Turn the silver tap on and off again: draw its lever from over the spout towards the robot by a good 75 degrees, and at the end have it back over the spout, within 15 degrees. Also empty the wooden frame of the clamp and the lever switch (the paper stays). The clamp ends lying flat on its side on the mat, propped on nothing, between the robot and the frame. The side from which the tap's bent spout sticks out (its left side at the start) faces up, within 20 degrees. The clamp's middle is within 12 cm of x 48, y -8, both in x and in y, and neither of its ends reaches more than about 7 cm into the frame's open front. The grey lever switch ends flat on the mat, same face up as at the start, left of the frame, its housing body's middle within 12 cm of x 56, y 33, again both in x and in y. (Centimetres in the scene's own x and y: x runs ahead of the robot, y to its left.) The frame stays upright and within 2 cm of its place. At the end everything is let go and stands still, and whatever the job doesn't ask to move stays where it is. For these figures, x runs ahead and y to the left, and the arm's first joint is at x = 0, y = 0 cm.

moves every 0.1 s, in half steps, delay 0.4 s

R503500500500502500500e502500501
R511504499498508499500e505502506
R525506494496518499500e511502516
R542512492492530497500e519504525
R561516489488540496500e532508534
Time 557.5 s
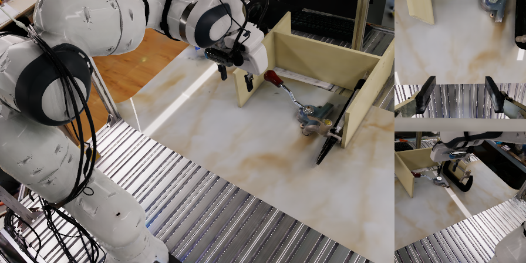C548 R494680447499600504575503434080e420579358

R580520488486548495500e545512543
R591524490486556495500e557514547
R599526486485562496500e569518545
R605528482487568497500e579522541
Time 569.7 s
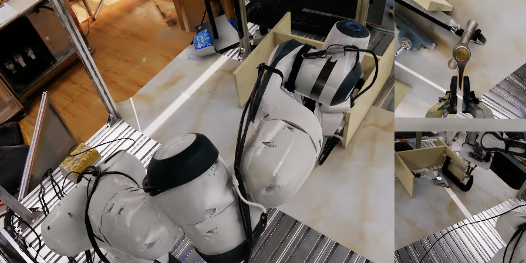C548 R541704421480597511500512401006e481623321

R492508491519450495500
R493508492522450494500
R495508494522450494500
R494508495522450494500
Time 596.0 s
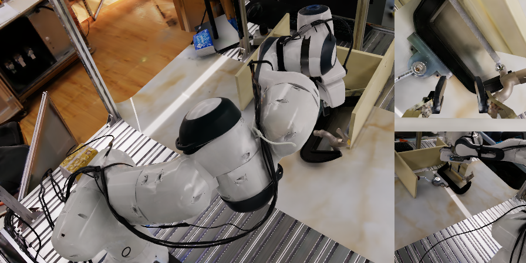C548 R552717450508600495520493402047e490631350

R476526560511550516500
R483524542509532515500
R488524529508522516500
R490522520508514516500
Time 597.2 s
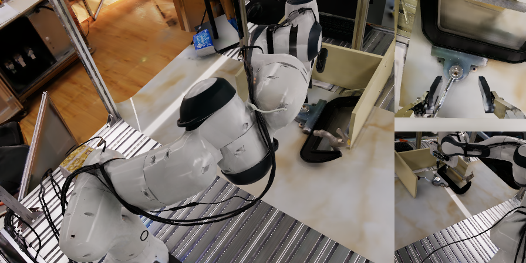C548 R547720466506600498465500406058e490634363

R496498505
R498492499
R498490496
R499492494
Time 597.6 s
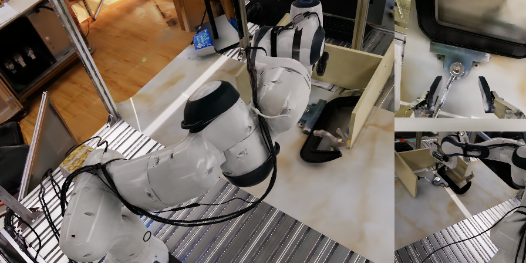C548 R546723468500600500463500407058e491636364

R499496494
R499500494
R499500494
R501500496
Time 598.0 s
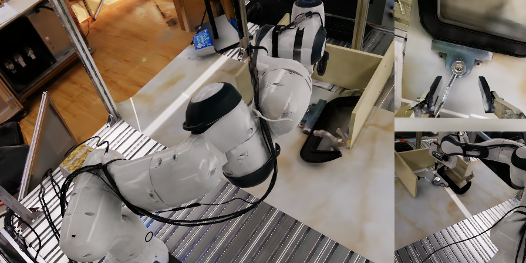C548 R545722468499600501464500407058e491637364

R501500496
R501500496
R500522497
R499546502500502497500
R498564503
R497572510
R497562513
R499554514502504497496
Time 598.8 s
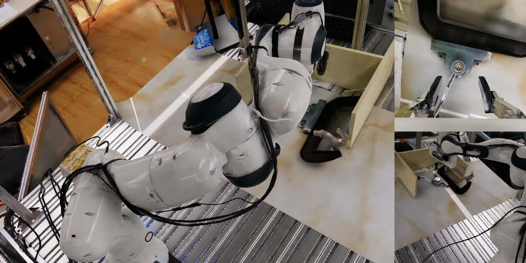C548 R545723468499600500464499407058e491638364

R505546514502504497500
R507542513502504494500
R510538513503504492500
R512530514503504492500
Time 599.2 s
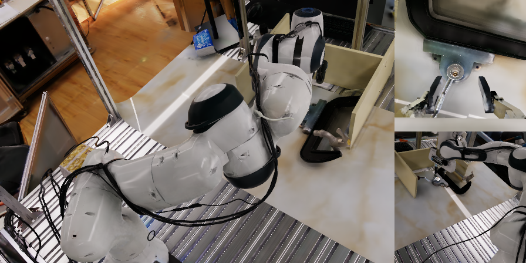C548 R544731467497600499465498407057e492640365

R513528513503504492500
R513528513503504492500
R513532513503504492500
R512534514503504492500
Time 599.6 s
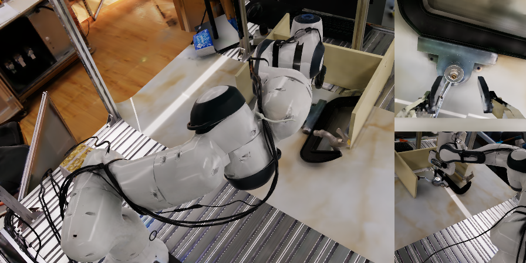C548 R543735467497600499465498407054e492642366

R512530514502504494500
R512524514502504494500
R513518515503504492500
R512518514503504492500
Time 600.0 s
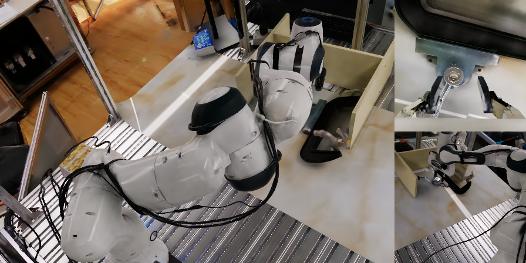C548 R543738467497600499465498407054e492643366

R513516513502504491500
R509514512502504494500
R505510509
R505504506
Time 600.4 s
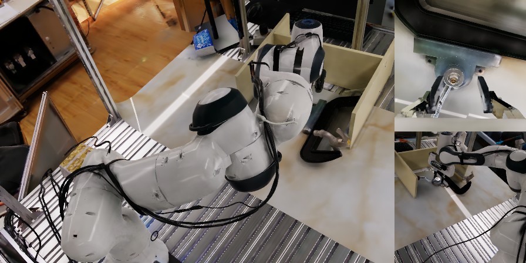C548 R544739467497600499464498407054e492644366

R503498502
R503496500
R501494498
R498496499
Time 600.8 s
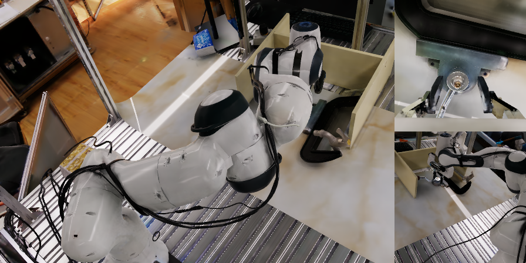C548 R545741469500600500463500407054e493645367

R498496499
R498496499
R498496499
R498496499
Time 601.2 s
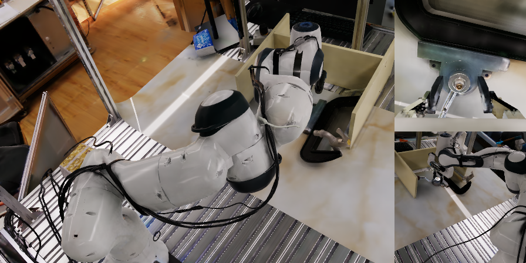C548 R545741469500600501462501407054e493646367

R498498496
R498498496
R498498496
R498498496499498502460
R498498496499498502460
R498498496499498502461
R498498496499498502466
R498498496499498502466
R498498496499498502466
